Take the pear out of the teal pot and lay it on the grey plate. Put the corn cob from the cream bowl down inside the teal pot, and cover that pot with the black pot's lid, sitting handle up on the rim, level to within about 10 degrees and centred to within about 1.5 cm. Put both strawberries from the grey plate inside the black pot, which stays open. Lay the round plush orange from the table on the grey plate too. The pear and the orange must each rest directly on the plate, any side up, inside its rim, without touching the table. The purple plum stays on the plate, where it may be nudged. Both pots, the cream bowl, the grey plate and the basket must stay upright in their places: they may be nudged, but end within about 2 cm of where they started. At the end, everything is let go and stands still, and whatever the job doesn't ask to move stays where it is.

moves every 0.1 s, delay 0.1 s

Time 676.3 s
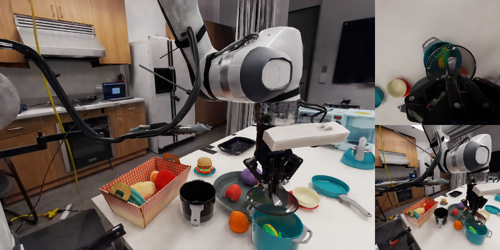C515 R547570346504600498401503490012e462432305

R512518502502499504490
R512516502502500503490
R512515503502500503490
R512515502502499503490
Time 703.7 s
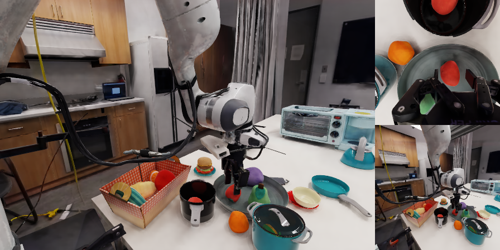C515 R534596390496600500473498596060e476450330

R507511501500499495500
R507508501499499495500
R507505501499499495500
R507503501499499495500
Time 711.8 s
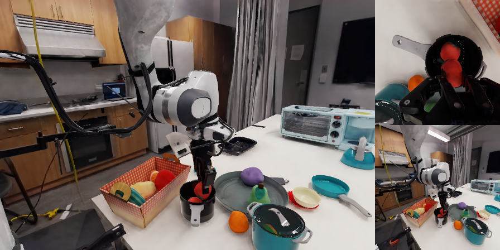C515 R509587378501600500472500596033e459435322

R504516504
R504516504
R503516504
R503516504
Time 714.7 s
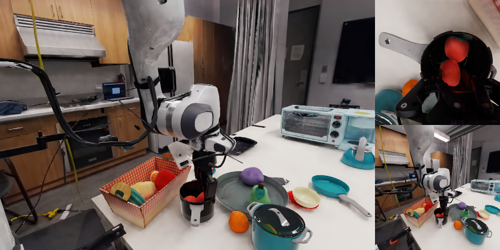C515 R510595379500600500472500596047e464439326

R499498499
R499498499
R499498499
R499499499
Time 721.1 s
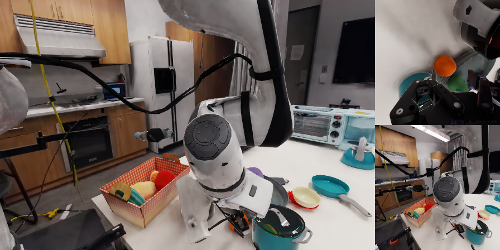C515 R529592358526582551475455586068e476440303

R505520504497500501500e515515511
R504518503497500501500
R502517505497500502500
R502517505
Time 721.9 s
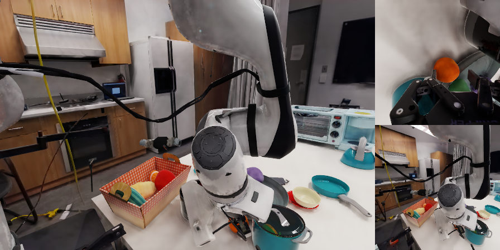C515 R532598362526583550476455586068e482445306

R500511498
R500510497
R499509497
R499509497
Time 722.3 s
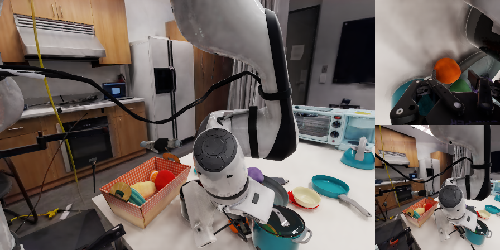C515 R532599362526583550476455586068e483446306

R498508498
R499507498
R499504499
hold
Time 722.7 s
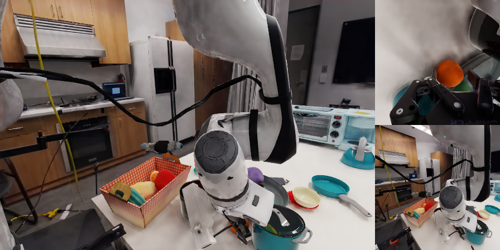C515 R532601362525584549476456587068e484447307

hold
hold
R500498499
hold
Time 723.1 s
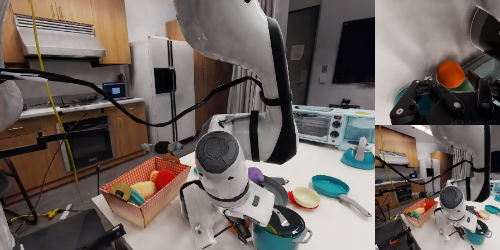C515 R532601361524584548476457587068e484448307

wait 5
R500498500501500499460
R500498500501500499460
R500498500501500499460
R500498500501499499460
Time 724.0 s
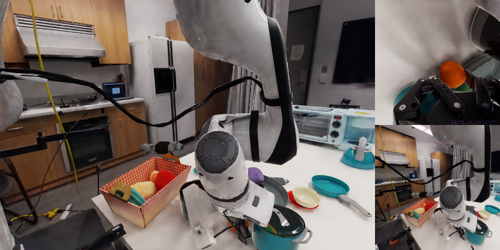C515 R532602361524584548476457587051e484448307

R500497501501499500460
R500497501501500500460
R499498501501500500460
R499498501
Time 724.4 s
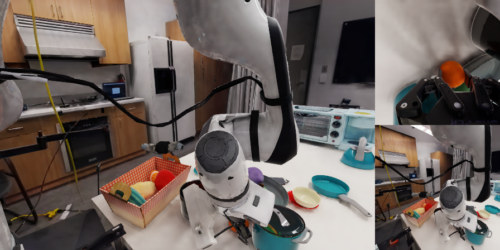C515 R532601361525584548476457587047e484448307

R499499501
hold
hold
hold
hold
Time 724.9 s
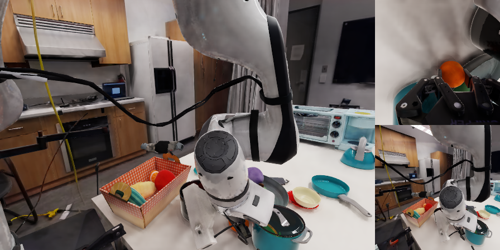C515 R532601361525584548476457587047e484448307

hold
hold
hold
R494494498
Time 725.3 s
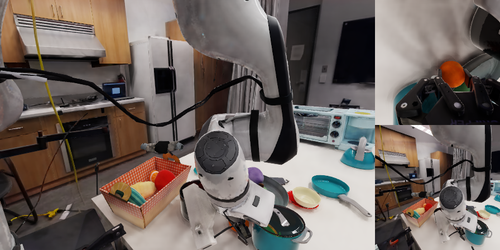C515 R532601361525584549476456587047e484447306

R489489495
R482481491
R477475488
R474467487
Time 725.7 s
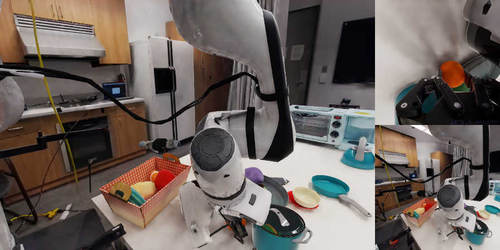C515 R529599360524584549477456587047e481445305

R472461486
R478451492497500500490
R485442498495500501490
R493449505491501503490
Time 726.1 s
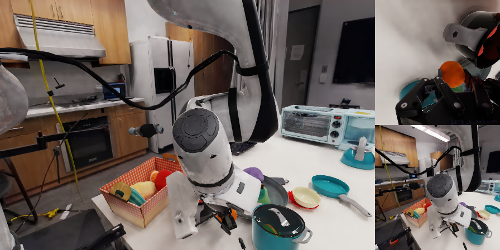C515 R521589358522584549477456587047e471437303

R501457510489502502490e453478513
R506469511489503502490e464485514
R507477513490503502490
R505483511492504502490
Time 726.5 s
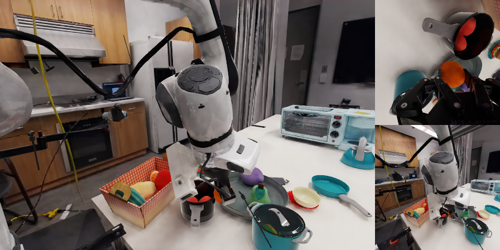C515 R521577362519589542477462590047e458430305

R508487513492504502490
R509490515492504502490
R513490519492504503490
R513491521491504503490
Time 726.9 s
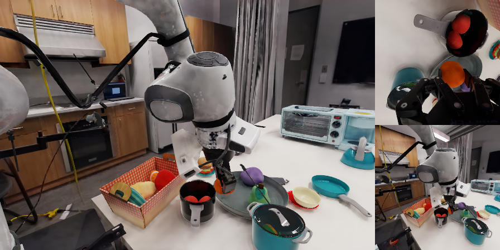C515 R522573366516593534480470593047e453429307

R512491521492503504490
R516493528491504505490
R523494537489504507490
R525496538490504507490
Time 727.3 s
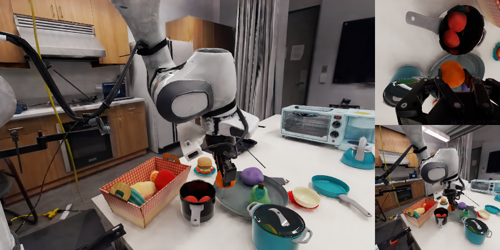C515 R524572371512597523483479596047e453429310

R529504543489504507490
R531513546488503508490
R529518542490502507490
R530528542491502507490
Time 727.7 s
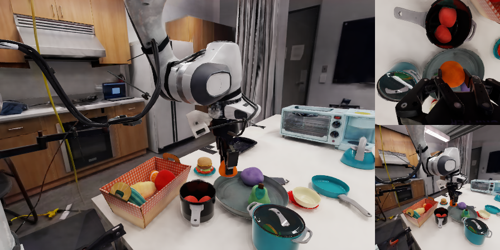C515 R528570380507599511487490599047e457431314

R529536540493502506490
R527536535494501505490
R524543531495500504490
R521546525496500503490
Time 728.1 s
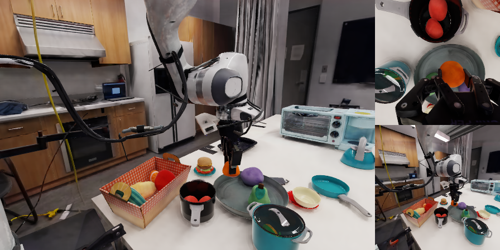C515 R532576389502600503490497599047e466438321

R518545521497500502490
R515535516
R514530514
R513526512
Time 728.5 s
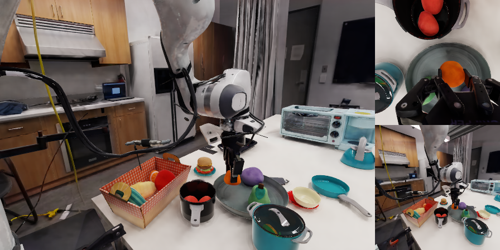C515 R534587392499600501490499600047e473445327

R512524511
R511524510
R511522510
R511521511
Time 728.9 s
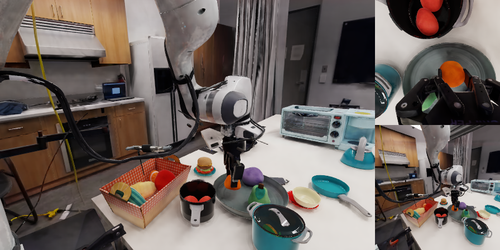C515 R534591392498600499490500600047e475448328

R511520511
R511520511
R511520511
R512517511
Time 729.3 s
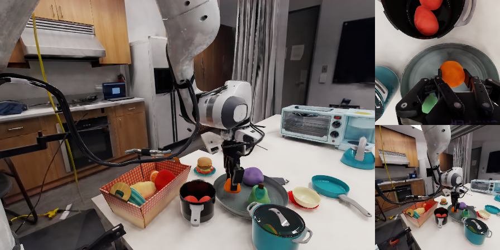C515 R534594392498600499491500600047e476450329

R512514510
R512512510
R511510510
R511510510
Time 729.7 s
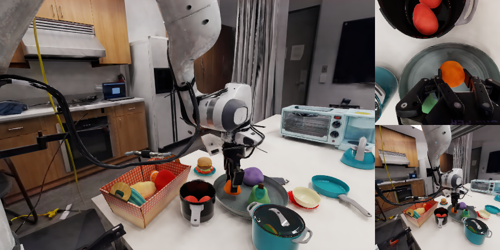C515 R535596393498600499491500600047e477451330

R510510510
R509510509
R506508506
R504505503
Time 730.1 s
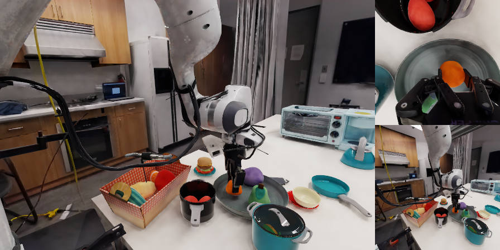C515 R537597395499600500490500600047e478453332

R502501501
R501498499
R499497499
R498497499
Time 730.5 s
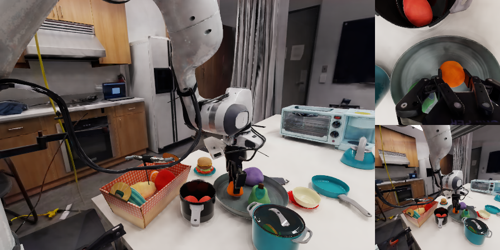C515 R538599395500600500490500600047e478454333

R498497498
R498497498
R498497498
R498497498
R498497498
R498497498
R498498498500500500522
R497498498500500500522
R497499498500500500522
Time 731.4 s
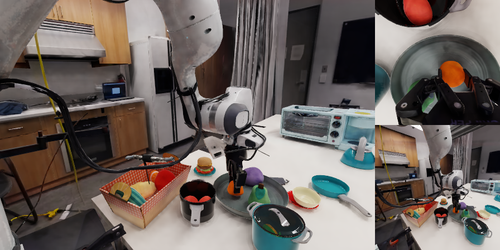C515 R538598396500600500490500599050e478454333

R497499498500500500515
R498500499500500500506
hold
hold
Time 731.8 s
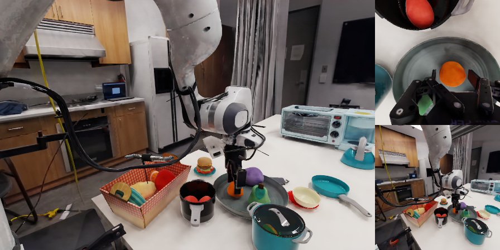C515 R537598395500600500490500599069e478453332

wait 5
R501488501
R501476501
R500456500
R498441499
R494429497
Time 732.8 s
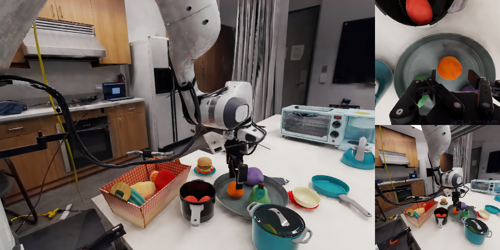C515 R539592396502600501490499599069e475450331

R491423496499500503500
R490428495499500503500
R489437495499500503500
R490460494499500504500
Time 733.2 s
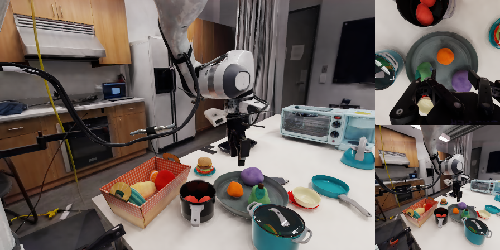C515 R540570396503600501490499599069e468441326

R491480495499500504500
R492495495499500504500
R494502496499501504500
R494503497499501504500
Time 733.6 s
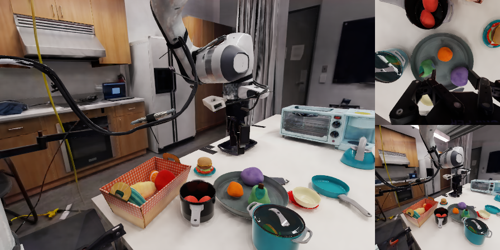C515 R539562396503600501489500599069e463437323

R496501499500501504500
R497500500
hold
hold
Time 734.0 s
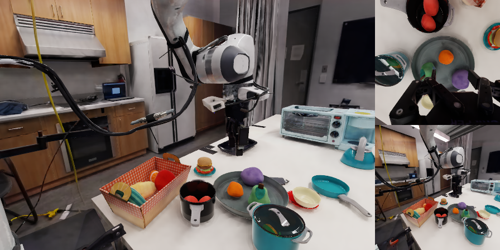C515 R537563395500600500490500600069e464437322

R501500502
R502500503
R502500502
R502501502
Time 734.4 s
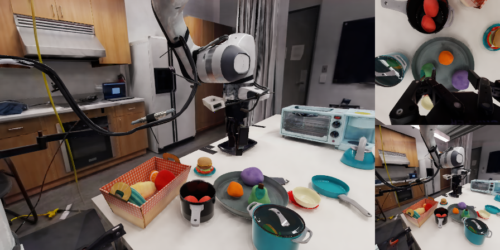C515 R537563395499600501490499600069e464437322

R502501501
R501502501
R501502501
R501502501
hold
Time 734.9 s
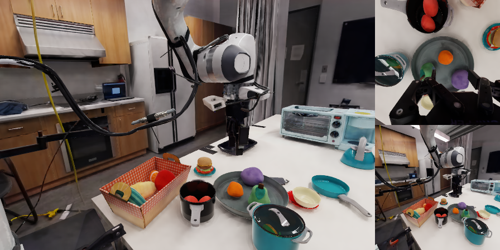C515 R537563395499600501490499600069e464438322

hold
hold
hold
hold
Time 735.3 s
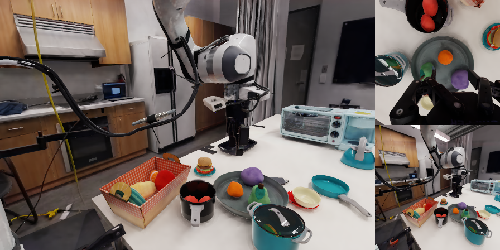C515 R537563395499600501490499600069e464438323

hold
hold
hold
hold
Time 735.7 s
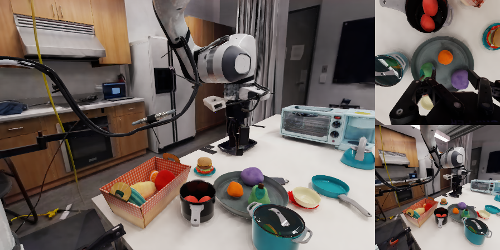C515 R537563395499600501490499600069e464438323

hold
hold
hold
hold
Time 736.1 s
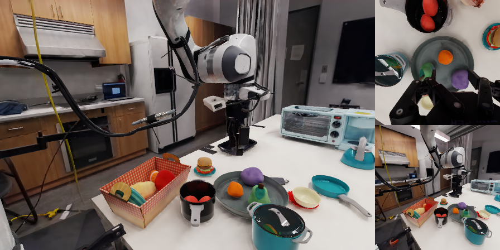C515 R537563395499600501490499600069e464438323

hold
hold
hold
hold
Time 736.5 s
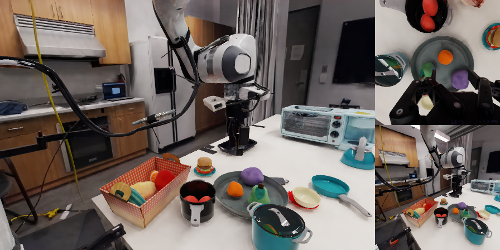C515 R537563395499600501490499600069e464438323

done
